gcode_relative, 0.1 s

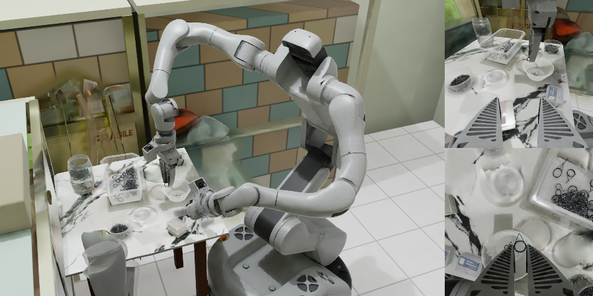R 372 -327 75, 1 -2 -100, -4 -100 2, 23. L 434 -126 99, -6 -77 -64, -100 8 0, 79. Base. Camera 1199 959 1276, -54 -62 -56, -75 66 0

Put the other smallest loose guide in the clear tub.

T1 G91 G1 X-13.3 Y10.1 Z-16.6 A0.4 B0.3 C0.0 S21.0
T2 G91 G1 X0.0 Y0.0 Z0.0 A0.0 B0.0 C0.0 S80.0
